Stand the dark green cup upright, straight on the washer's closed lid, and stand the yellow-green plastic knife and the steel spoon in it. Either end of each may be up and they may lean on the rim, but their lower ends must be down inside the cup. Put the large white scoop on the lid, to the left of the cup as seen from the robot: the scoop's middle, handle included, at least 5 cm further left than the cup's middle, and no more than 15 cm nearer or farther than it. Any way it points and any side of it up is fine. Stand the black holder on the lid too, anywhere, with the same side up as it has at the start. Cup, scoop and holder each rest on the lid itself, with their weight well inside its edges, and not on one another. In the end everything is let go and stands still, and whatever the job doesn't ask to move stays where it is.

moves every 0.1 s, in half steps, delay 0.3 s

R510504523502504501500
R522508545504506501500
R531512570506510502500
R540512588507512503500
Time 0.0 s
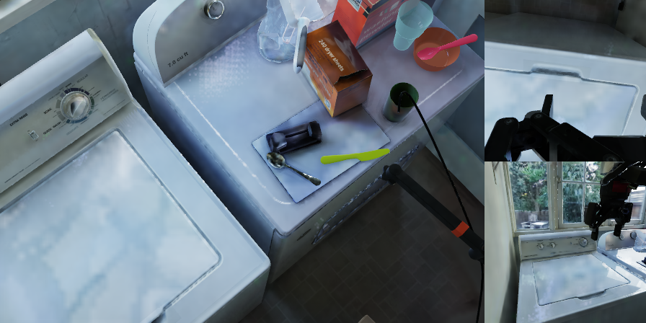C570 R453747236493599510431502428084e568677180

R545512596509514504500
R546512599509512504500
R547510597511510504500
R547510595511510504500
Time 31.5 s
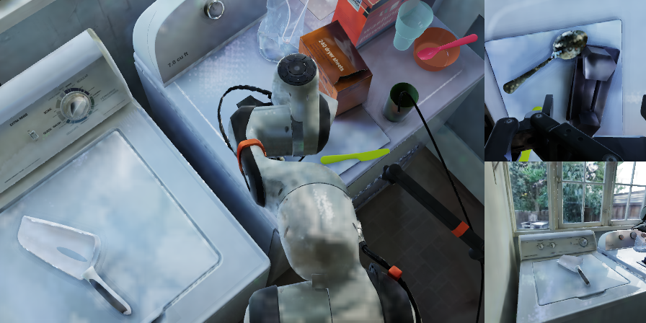C570 R531798377504600506459496591084e531686263

R506516513489510502500
R505514510490508503500
R505516510490508503500
R505516508489508502500
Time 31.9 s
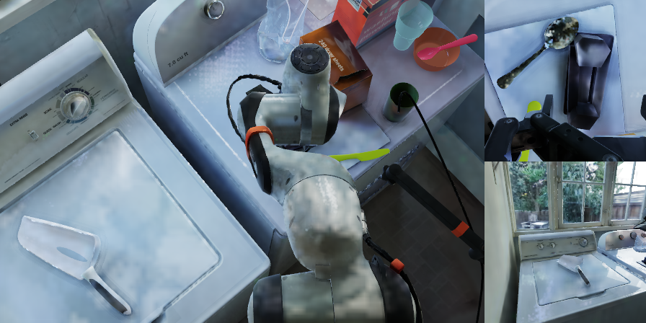C570 R534799381501600505464496593084e532689266

R500516504489506500500
R497516501489506500500
R493516497492504499500
R491514495492504499500
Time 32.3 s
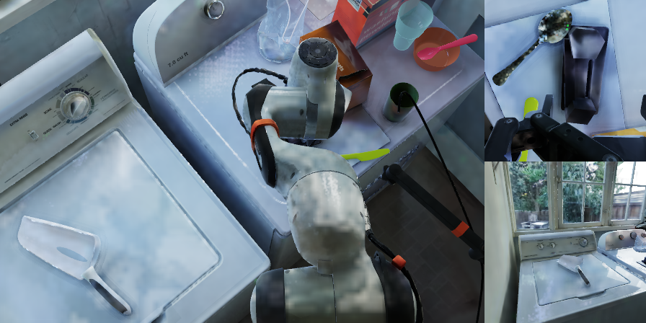C570 R536799383500600504467496594084e533691268

R490514492492504499500
R490512492492504499500
R491512495492504499500
R493508497494504498500
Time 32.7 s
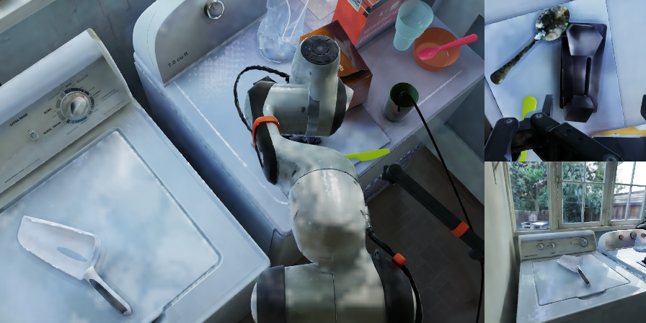C570 R537799384499600503468497595084e533692269

R494506500
hold
hold
R504496500
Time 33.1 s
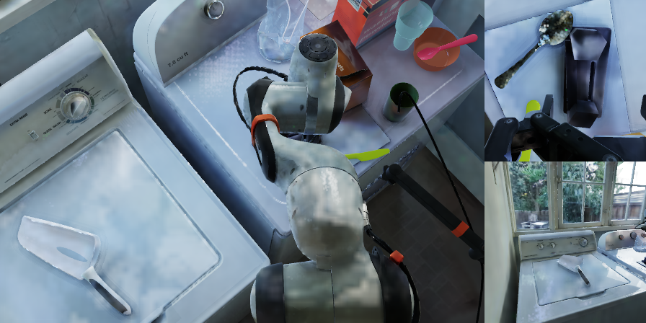C570 R536801383499600500468500595084e533693270

R507496498
R505498498
R503498497
hold
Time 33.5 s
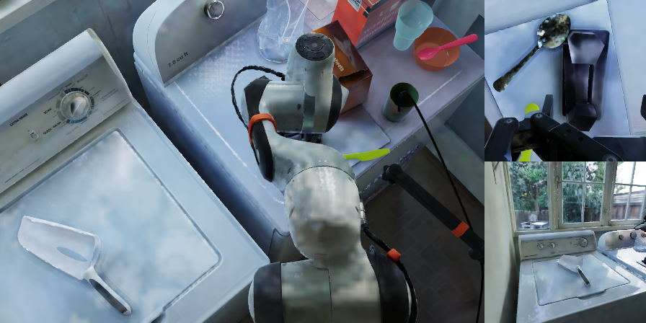C570 R535801384500600499469500595084e532694271

hold
hold
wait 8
R499522497
R499544497
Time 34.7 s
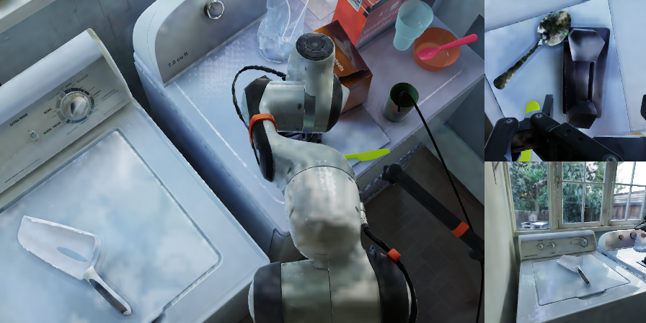C570 R536801384500600499469501595084e532694271

R500566500
R499578508
R497574514
R496568516
R494556517506502502500
R494546517505502504500
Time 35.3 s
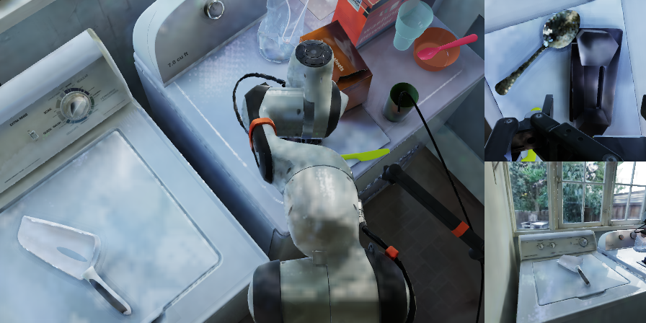C570 R536809381501600497469503595084e532695272

R492538516505502504500
R492532516505502504500
R492532516505502504500
R490532515505502504500
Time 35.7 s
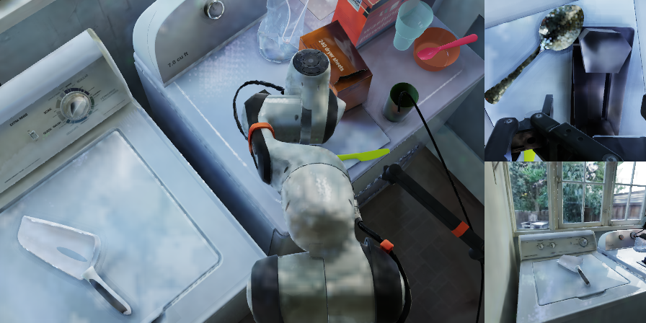C570 R537815382502600497469503595084e531698274

R490532515505502504500
R490530515505502504500
R490526515504502506500
R490520515504502506500
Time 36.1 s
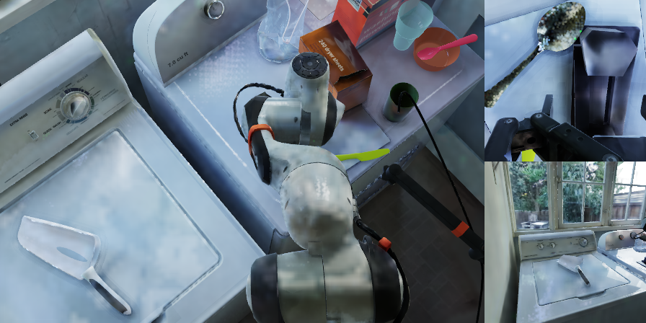C570 R537817382502600498469503595084e531699275

R490516515506502507500
R489512517506502507500
R490512515504502506500
R491512512
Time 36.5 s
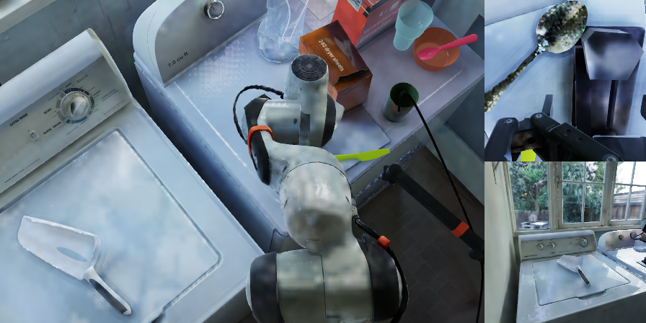C570 R537819382502600497469503595084e531700276

R495510509
R497506507
R502500507
R502498507
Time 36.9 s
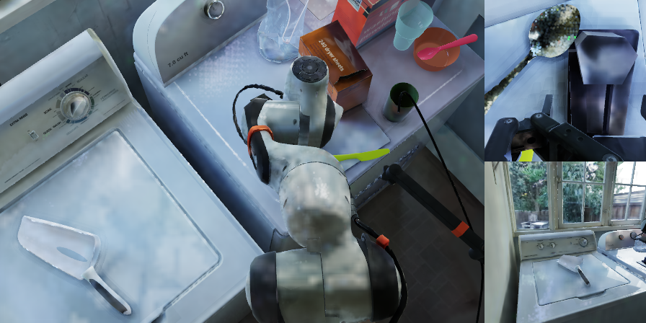C570 R536821383500600499471501596084e531701276

R502496505
hold
hold
hold
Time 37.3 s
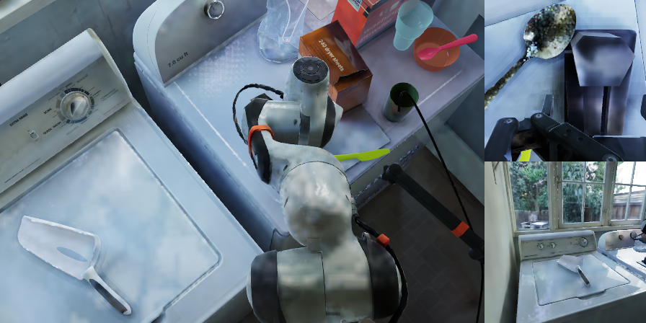C570 R536821383500600500471500596084e531701277

R500500496
hold
hold
hold
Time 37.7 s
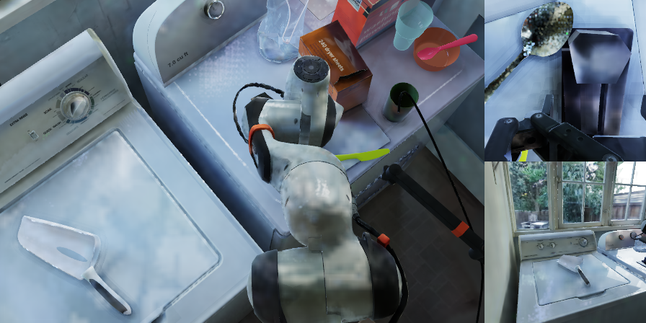C570 R536821384499600500470500595084e532701277

R499500497500500500460
R501498498500500500460
R501498498500500500460
R501498498500500500460
R500498500500500500460
R500498500501500498460
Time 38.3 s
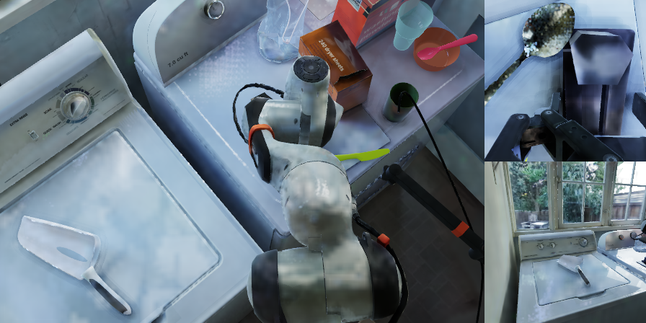C570 R536821384499600500470500595066e532701277

R500498500501500498460
R500498500501500498460
hold
hold
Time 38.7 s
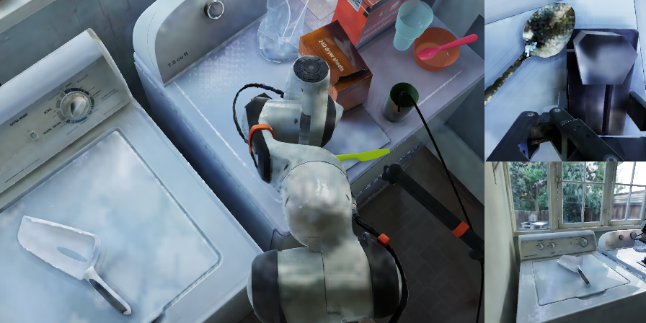C570 R536821384499600499470500595059e532701277

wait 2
R501478498
R501456498
R503434497
R507418494
R508412490
R509412488
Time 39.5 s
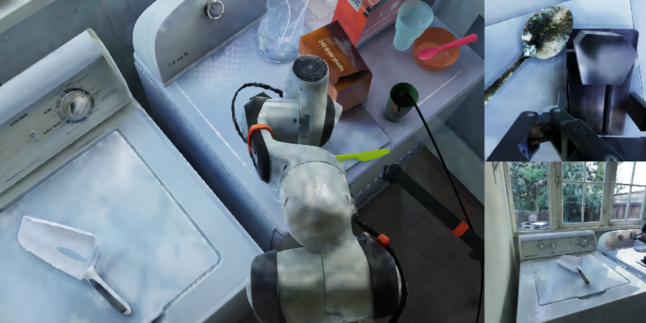C570 R535819384499600500470500595059e531701276

R507436488
R507462488
R506482489
R508496490
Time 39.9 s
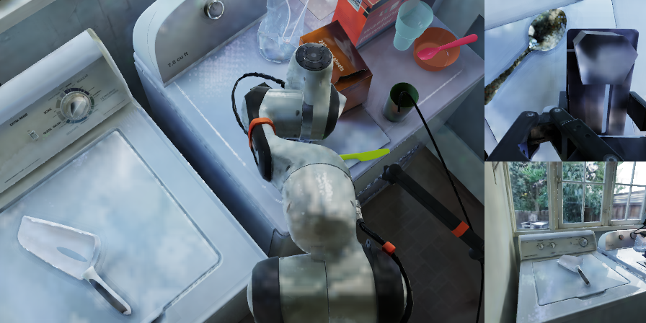C570 R535808384499600501470499595059e532696273

R508498490
R508498490
R507498492
R505498493
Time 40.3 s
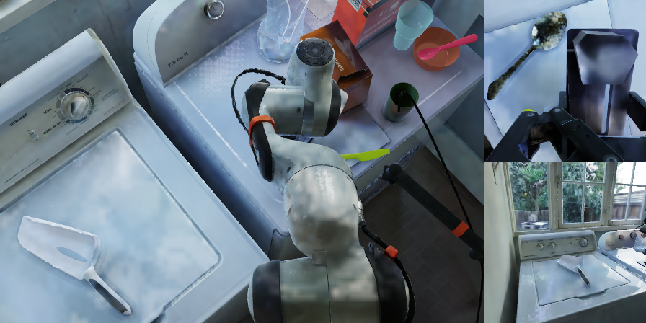C570 R535805384499600500469499595059e532695272

R502496494
R500496496
R500496496
R499496497
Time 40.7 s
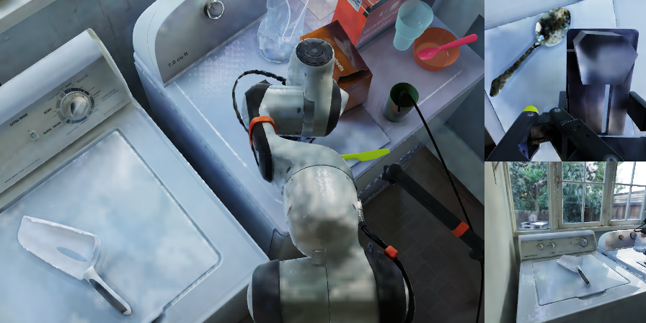C570 R536805383500600500469500595059e532695272

R499496497
hold
hold
hold
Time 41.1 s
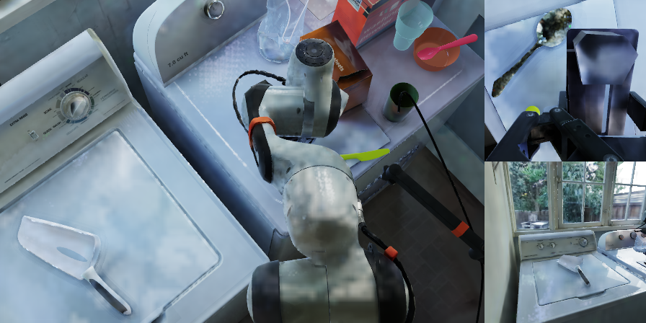C570 R536805383500600500470500595059e532694271

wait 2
R482502485499498502490
R463502467499494502490
R444504449499492502490
R433502440501492503490
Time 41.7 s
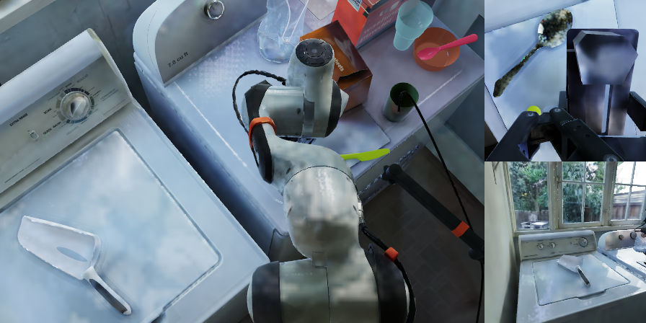C570 R536805383500600500470500595059e531694271

R428500436504490501490
R429498434506490502490
R429498433506490502490
R432498431505492504490
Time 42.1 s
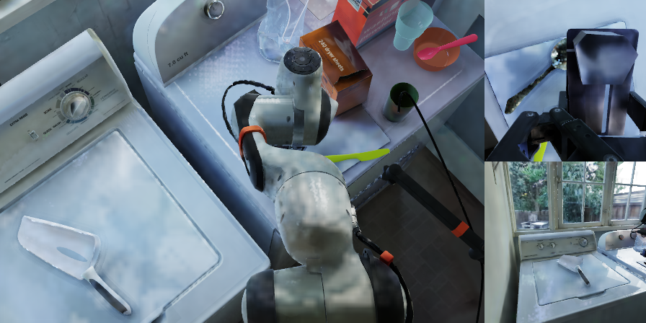C570 R527806375500600497466503594059e529690267

R434498432503492503490
R433498434504492501490
R432498436506492502490
R432498438506492502490
